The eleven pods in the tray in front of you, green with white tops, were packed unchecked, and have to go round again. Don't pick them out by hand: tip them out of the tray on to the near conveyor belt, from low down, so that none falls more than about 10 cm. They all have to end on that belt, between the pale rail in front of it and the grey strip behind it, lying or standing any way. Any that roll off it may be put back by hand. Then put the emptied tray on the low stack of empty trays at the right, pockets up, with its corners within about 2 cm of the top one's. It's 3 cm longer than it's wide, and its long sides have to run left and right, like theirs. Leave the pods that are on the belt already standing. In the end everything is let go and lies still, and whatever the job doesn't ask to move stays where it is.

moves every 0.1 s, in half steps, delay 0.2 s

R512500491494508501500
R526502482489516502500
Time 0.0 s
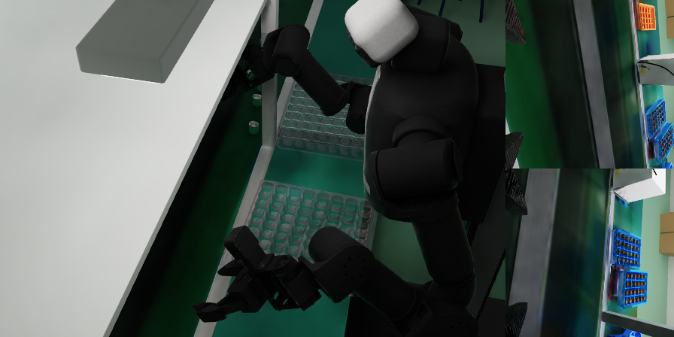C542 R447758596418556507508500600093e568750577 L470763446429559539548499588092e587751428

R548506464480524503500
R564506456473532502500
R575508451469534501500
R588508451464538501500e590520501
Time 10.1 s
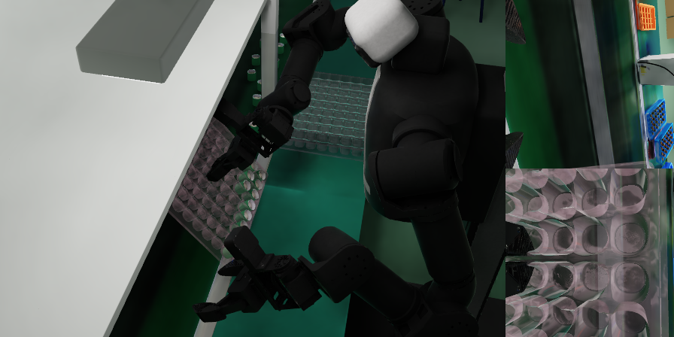C542 R466776545434573516524500597002e545707611 L470763446429559539548499588092e587751428

R484488501505500519498
R494496501503500510498
hold
hold
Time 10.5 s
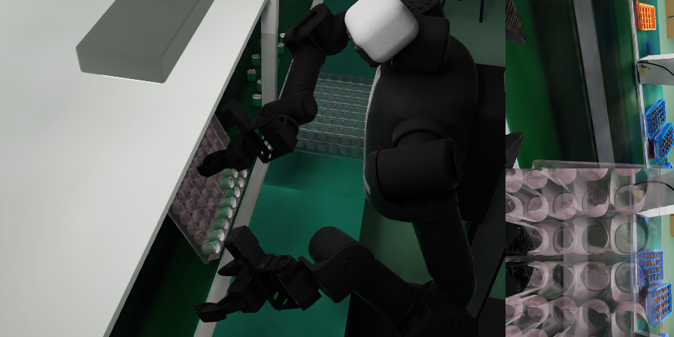C542 R460771546422559519523500597002e545710610 L470763446429559539548499588092e587751428

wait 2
R488492503501500508498 L502500504500506500500
R479488504503500515498 L504500508500510500500
R474498505506500525498 L508502509500516500500
R472508504509500532498 L512502514500522500500
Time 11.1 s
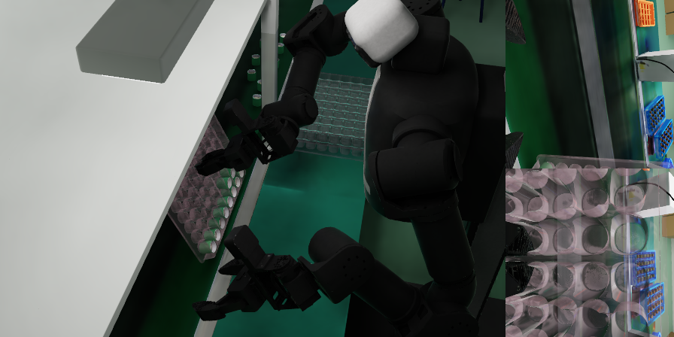C542 R459770546419555520523500597002e545711609 L470762447430559541550499586092e587751427

R481528505510500533498 L513504510498524499500e504482455
R486538502510500533498 L513502510498524499500e502480451
R496538499510500530498e529572462 L515504504497524500500
R501530498509500532498e535572461 L517504508498524499500
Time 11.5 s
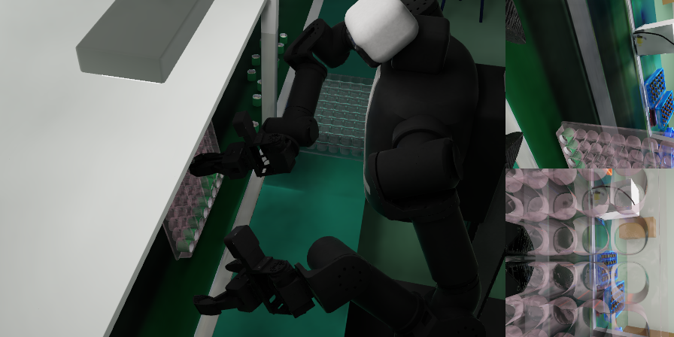C542 R452770548408532522524500597002e547719605 L473762451438558553564499577092e588749421

R516520499505502529498 L517504508498522499500
R526512495508502526498 L514500508497524500500
R525510494506500522498 L517504508498524499500
R518512496504500518498e536544472 L515504507498524499500
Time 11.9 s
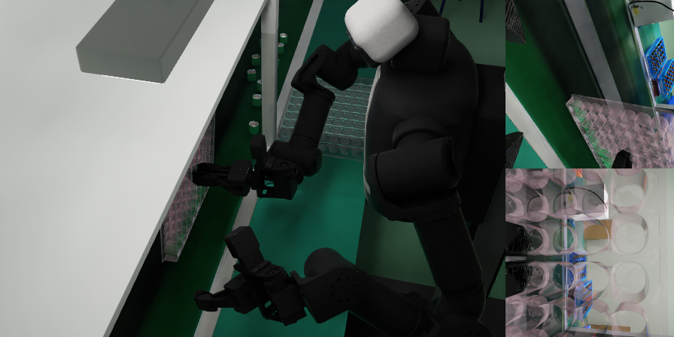C542 R454774547403505524524500597002e553732597 L476762454450558564578500562092e587745414

R510508500505502514498e538542476 L517504508500524500500
R505508504503502512498 L518502506500524500500
R496504502503502512498 L515502504498518499500
R490506503504502511498 L510502500498512499500
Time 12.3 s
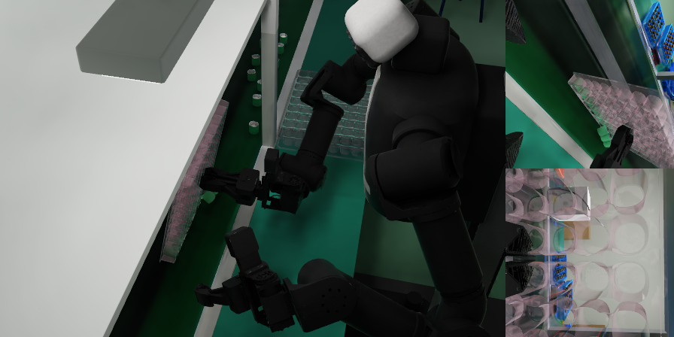C542 R457775546403494523524500597002e557739592 L480762456461558571587500549092e586743409

R489502502502500511498e519524469 L504502501500508500500
R490502503502500511498e523526467 L501502498
R493508510501502508498
R490506507503502510498
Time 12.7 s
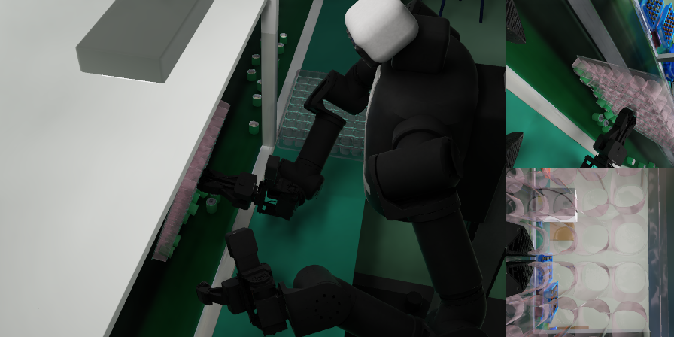C542 R455775546404484523523500597002e559743585 L481763456467559574591500542092e585742407

R492504504503502510498
R494506501502500507498
R494504501502500507498e510514467
R496500502504502508498e508514463
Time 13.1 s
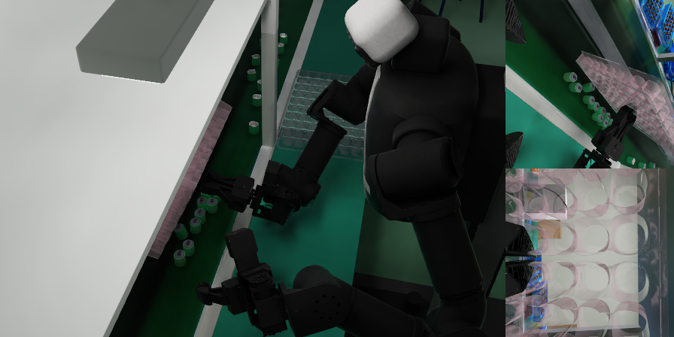C542 R453776547405477523524500597002e560745578 L481763456467559574591500541092e585742407

R500500507501504508498
R501494506501502508498
R502484504502502507498
R503476502502500507498
